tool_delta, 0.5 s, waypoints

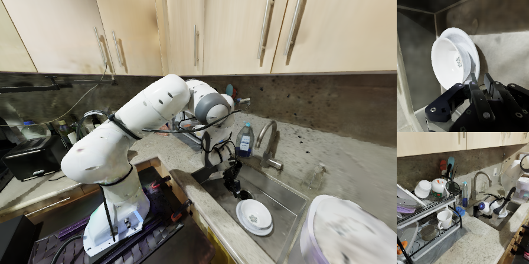R 244 646 478, 41 69 -60, -41 73 55, 22. Camera 561, 0 42 91, 100 -1 0

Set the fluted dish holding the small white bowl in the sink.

R508487485500499499501
